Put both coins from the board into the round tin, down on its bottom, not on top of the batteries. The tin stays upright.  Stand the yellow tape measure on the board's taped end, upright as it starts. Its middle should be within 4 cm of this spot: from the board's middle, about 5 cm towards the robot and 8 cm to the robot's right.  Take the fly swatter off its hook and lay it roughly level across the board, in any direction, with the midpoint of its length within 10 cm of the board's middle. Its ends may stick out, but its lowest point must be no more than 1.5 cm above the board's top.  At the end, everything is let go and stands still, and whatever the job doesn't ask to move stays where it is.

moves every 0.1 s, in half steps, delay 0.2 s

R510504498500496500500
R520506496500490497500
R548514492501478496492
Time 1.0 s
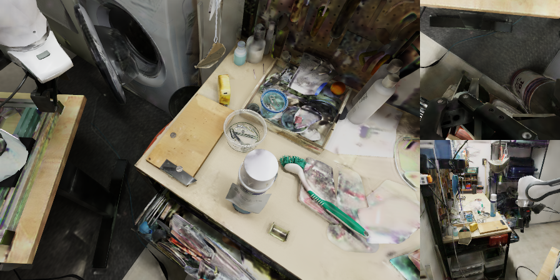C564 R406630344480598508498492600088e304533330

R573522487501468493492
R594528482500460492487
R605530479500456492493
R588524482500464494495
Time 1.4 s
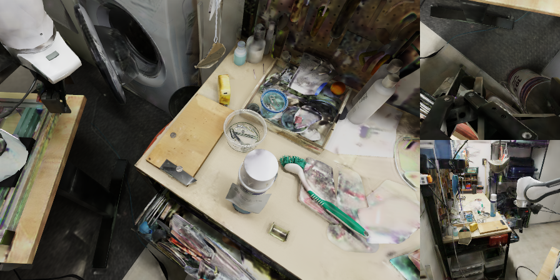C564 R413632343483598506486491599078e309532330

R590524484500462494493
R594522482501460493493
R581516484500466494495
R585518483500464494493
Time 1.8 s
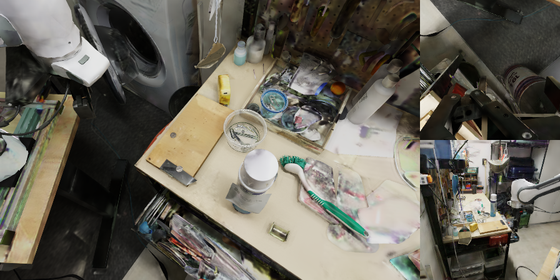C564 R424637341486599504467492594065e320530330

R594522482500460492493
R583518483500466492495
R588522482500464492493
R592524481500460492493
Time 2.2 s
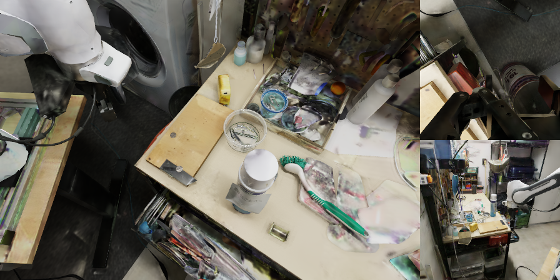C564 R435640339490599503451492587058e330529330

R583518483500466494500
R588520482498464493493
R595522481500460492493
R584518484498466493495
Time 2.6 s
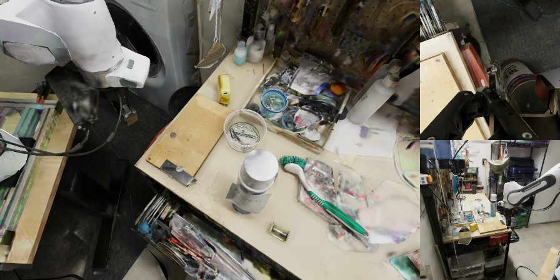C564 R445643338493600502437494577049e340529330

R585522483498466493493
R585520483498466493493
R584520484500466492495
R566514486500476494500
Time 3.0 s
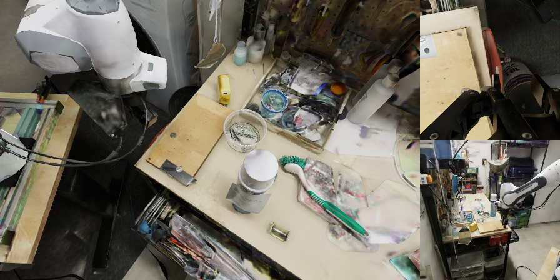C564 R455647336496600501424496565037e349531331

R559512488500480494493
R552508490500482494493
R549506490500482494500
R545504492501484496500
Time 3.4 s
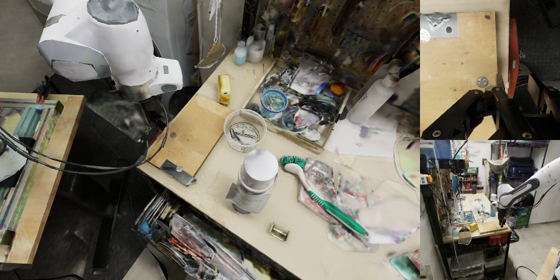C564 R462649334498600501417498556030e355533331

R542504492501488496500
R539502492501488496500
R536502492501490496500
R536502492501490496500
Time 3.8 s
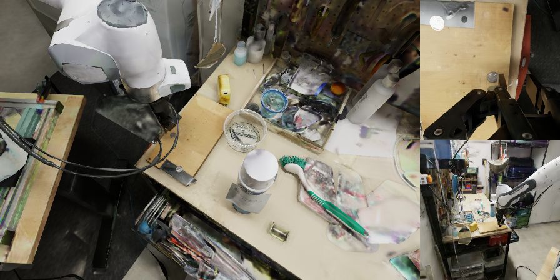C564 R466650334500600500414499550030e358534332

R534502492503492497500
R528502493503494497500
R524500494
R520498496
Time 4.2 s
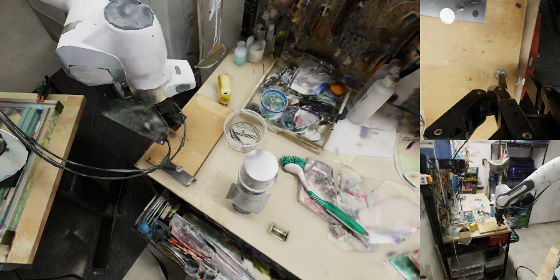C564 R469651333500600500412500547030e360534332

R517496496
R517496496
R517496496
R514496496
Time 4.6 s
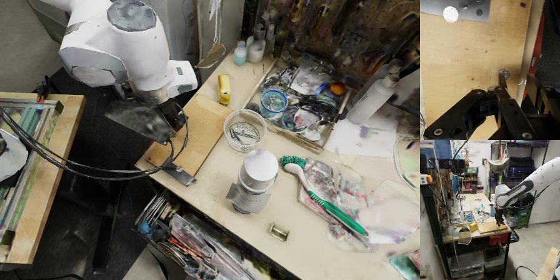C564 R470651333500600500411500546030e361535332

R508498497
R504500498
hold
hold
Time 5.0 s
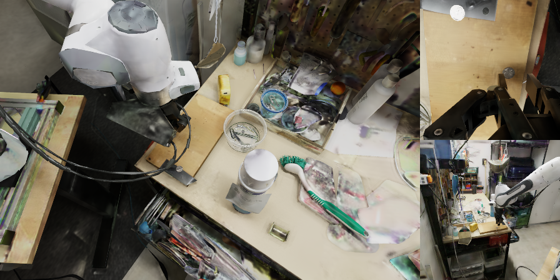C564 R471651333501600501411501546030e362535332

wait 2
R503510505
R508522509
R509534511
R508540512
R506538514
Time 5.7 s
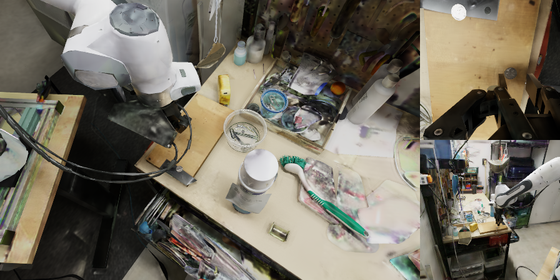C564 R472653333502600501411501546030e363536332

R505526512
R502520513
R502516510
R500514508
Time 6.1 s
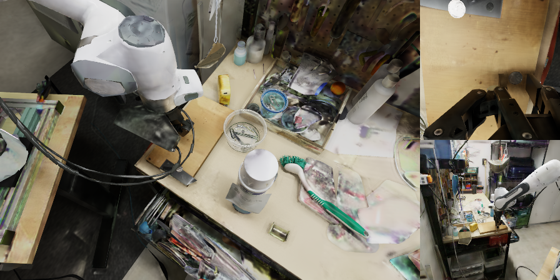C564 R473658333501600501411500546030e366537332

R499516510
R498518509
R498518509
R498514509
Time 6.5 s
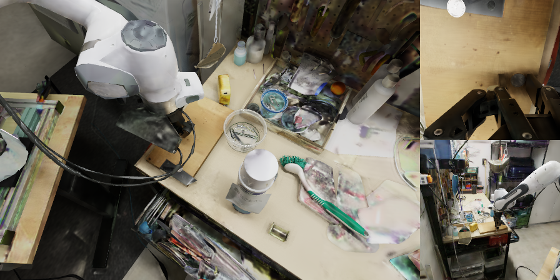C564 R473660333501600501411501546030e367538332

R498514509
R498514509
R498514509
R498514509
R498514509
R498514509500500500469
R496514507500500500469
R493516507500500500473
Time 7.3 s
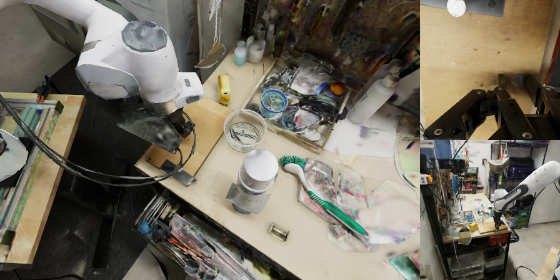C564 R474660333502600501411501546027e368538332

R493516505500500500482
R493516505500500500483
R493516505500500500483
R493516505500500500483
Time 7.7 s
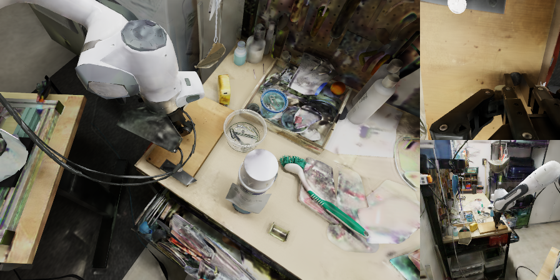C564 R474659334502600501411501546016e368538332

R493516505
R493516505
R493516505
R493516505
R493516505
R493516505
R493516505
R493516505
R493516505
R493516505
R493516505
R493516505
R493502505500506500490
R495486503500514500490
R503472500500528497490
R513460498498540496490
R525454493497550495490
R535450485495556493490
R543448479494558492490
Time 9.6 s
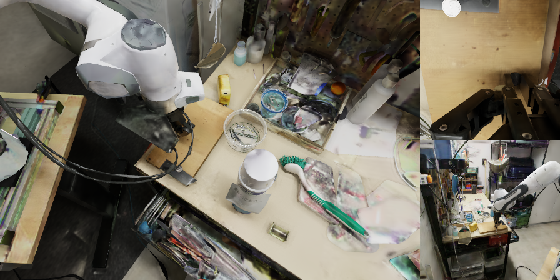C564 R475659335503600502419502559016e368538332

R547452472494558492490
R549456469491558492490
R552458469491560492490
R552460469490560493490
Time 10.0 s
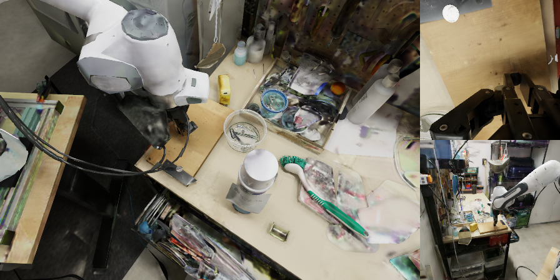C564 R481654334508600500438504579016e368538333

R554460470490560493490
R552458469490560493490
R552458469491560495490
R551456467491560495490
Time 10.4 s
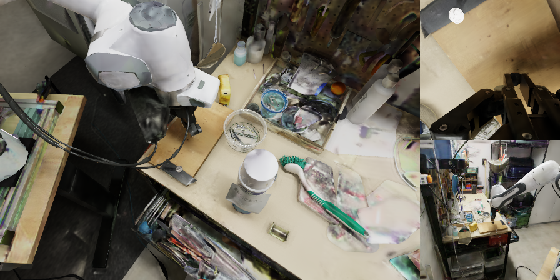C564 R488652332511599496463508593016e371540334

R548456465490560496490
R546454463490560496490
R546454463490560496490
R546454463490560496490
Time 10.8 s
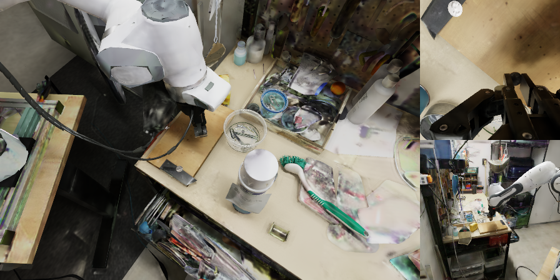C564 R495649330513599492491509599016e375542335

R546454463490562496490
R549456463489562498490
R549458463489562498490
R552464460489562498490
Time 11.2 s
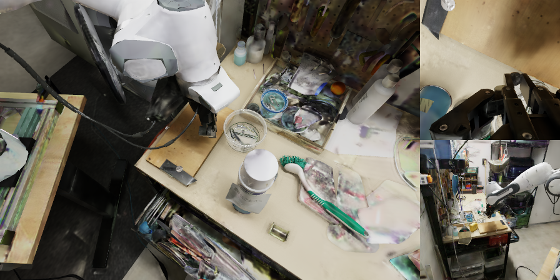C564 R502646327514598488519509598016e379545337

R556468459490562496490
R558472456490562496490
R561476453490562496490
R563478454490562496490
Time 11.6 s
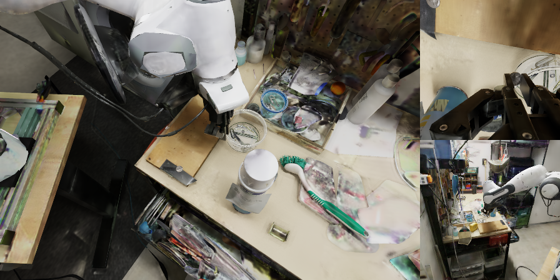C564 R510645325512598483546509588016e385550338

R566480457490562496490
R548476468491546498490
R545476471493544499490
R541474472494542497490
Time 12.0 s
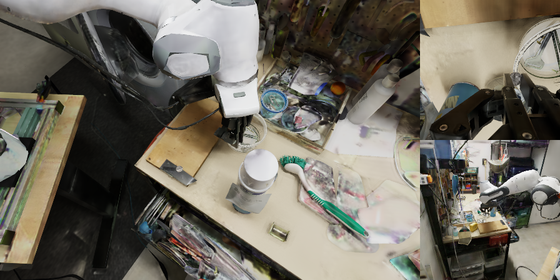C564 R518647320509597478568510573016e393558339

R538472472494542497490
R528474474496532499490
R525474475496528499490
R521474473496528499490
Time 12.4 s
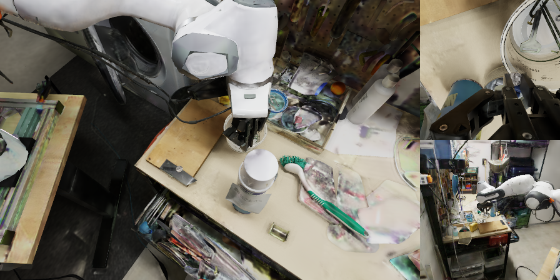C564 R523647319507597476578510561016e398566340

R520474472496528499490
R518476473496526499490
R520476475496526499490
R519476476497526500490
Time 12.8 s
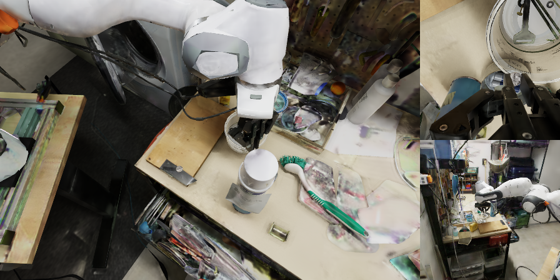C564 R526647317506596474584509554016e402571339

R514476478497522500490
R509476481497516500490
R505474483497512500490
R498474487497510500490
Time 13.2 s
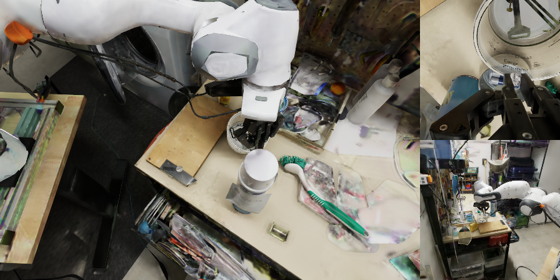C564 R529648316505596474587509548016e404576338

R495472488499510501490
R492472488499510501490
R492474488499508501490
R495478488499506501490
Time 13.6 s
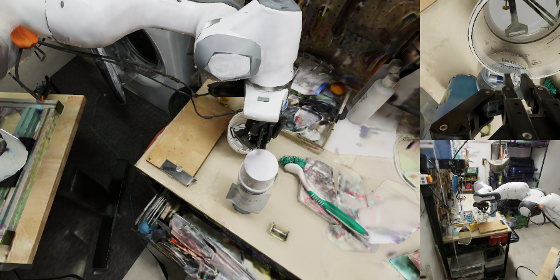C564 R529647316504596473588509546016e405578338

R497486492
R498494496
hold
hold
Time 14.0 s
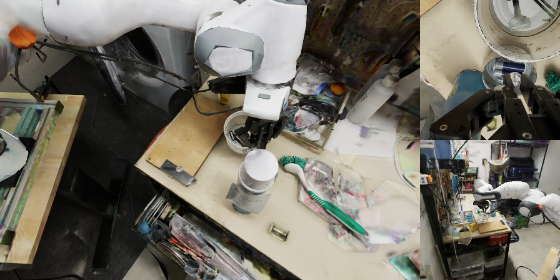C564 R529644314503596473590509543016e406578337

hold
hold
hold
hold
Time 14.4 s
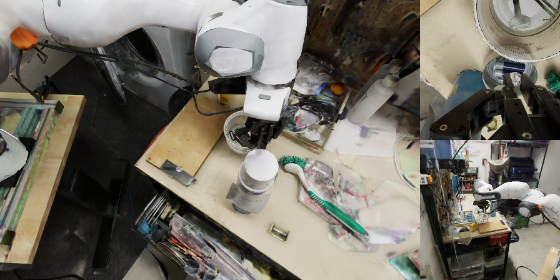C564 R529645314503596473590510543016e406579337

hold
R501498499498504496490
R501500496498508493490
R507502490498520485490
R509504484497530479490
R506508481497540473490
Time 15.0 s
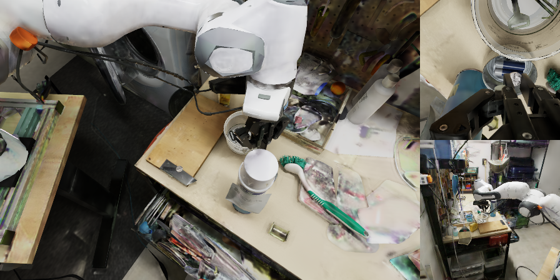C564 R530644313504596472592507540016e406579337

R502506480498544472490
R499504480500546470490
R495502482500546470490
R495502482501546469490
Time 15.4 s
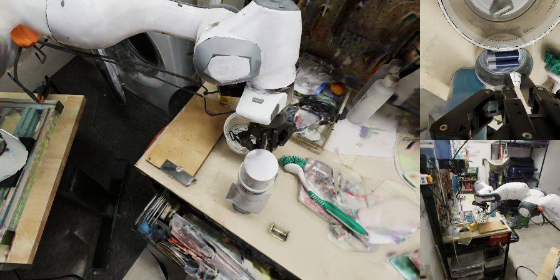C564 R533646309512594468598495519016e405578339

R495504482501546469490
R493504481501546469490
R493506481501546469490
R492510482501538474490
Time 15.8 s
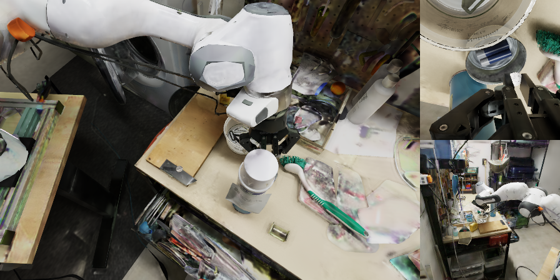C564 R536646306518591463598479496016e404576341

R492516485502530480490
R494522486501518487490
R496530486501510493490
R497526489
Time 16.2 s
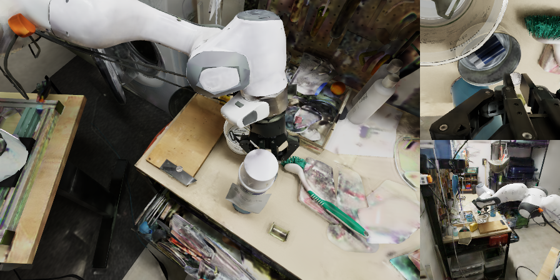C564 R536648303521589459593468479016e403576343

R499528489
R501526490
R504526490
R502520491
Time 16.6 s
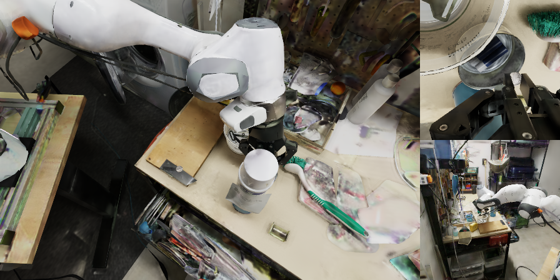C564 R536651302521589458592468477016e404577344

R504520490
R505520491
R505522491
R507522490
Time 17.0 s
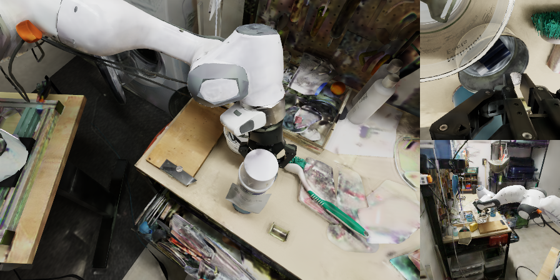C564 R536653301520589458592468477016e404578343

R507518493
R507514495
R505508497
R506506500
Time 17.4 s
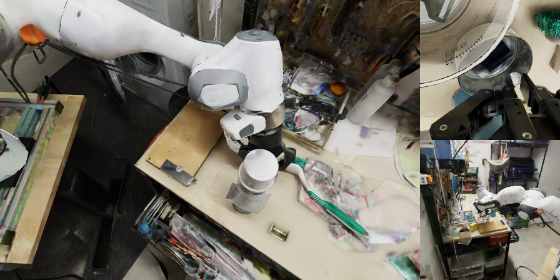C564 R536655300520588458592468477016e405579343

R506504500
R506506500
R504506498
R501506499
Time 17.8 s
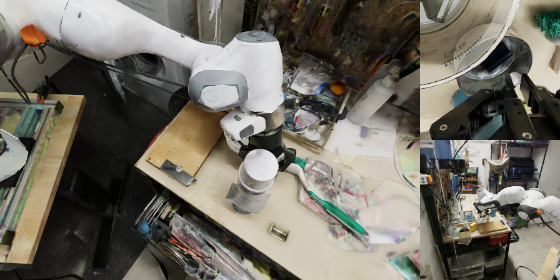C564 R537655300521588458592467477016e405579343

R499506501
R497504503
R496502504
R496500502
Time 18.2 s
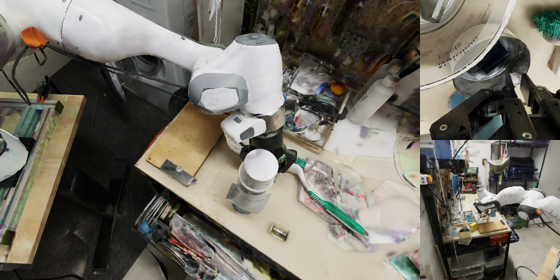C564 R537656300522588459591467477016e405579343

R496500502
R496500502
R496500502
R496500502
R496500502
R496500502
R496500502
R496500502
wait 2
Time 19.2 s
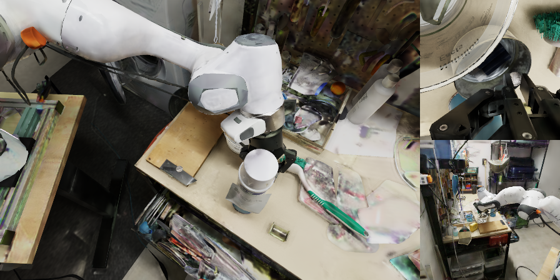C564 R537656300522589459591467477016e405579343

hold
hold
R501496499
R501494499
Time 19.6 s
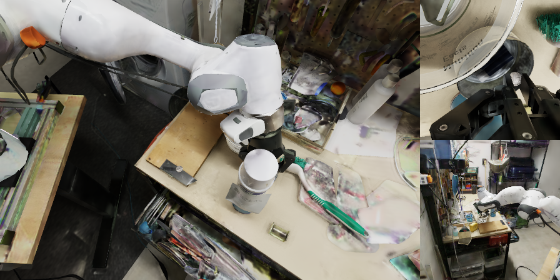C564 R537657300522589459592467477016e405579343

R501494499
R501494499499500499514
R501494499499500499506
R501496499499500499506
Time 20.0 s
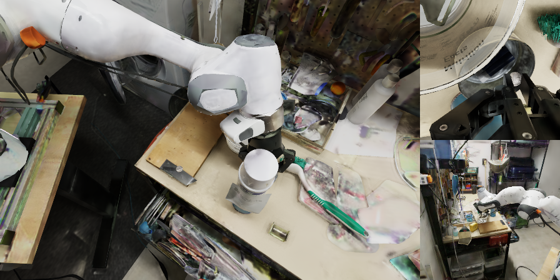C564 R537657300522589459592467477016e405579343

hold
hold
hold
hold
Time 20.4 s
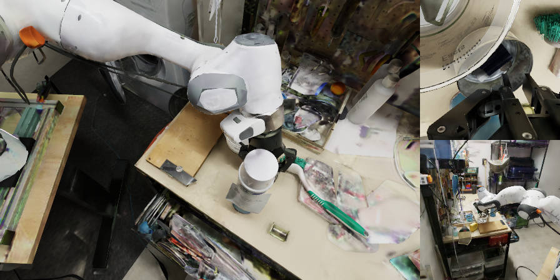C564 R537656300522589460592467477022e405578343

hold
hold
hold
hold
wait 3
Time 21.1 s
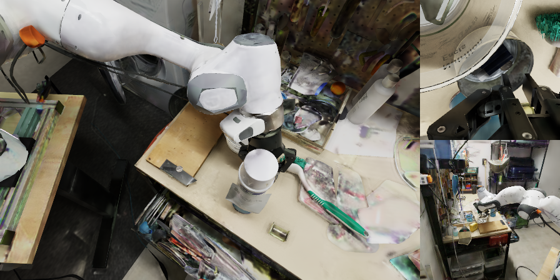C564 R537656300522588459592467478022e405578343

hold
R497492503
R497484506
R492462515
R486444522
R468434533503502503500
R450432538506502505500
R424446542512504508500
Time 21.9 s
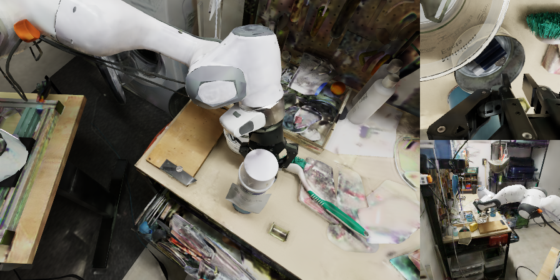C564 R537650302524588459591465479022e402574344

R406460542515506511500
R403474537516506512500
R393488530521506513505
R388496526525506514505
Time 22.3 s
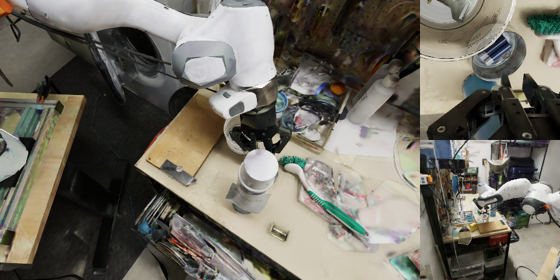C564 R528642308522590463592468477022e396565346

R386500522526504516500
R385506521529504515500
R384512522535502515500
R388516523538502515500
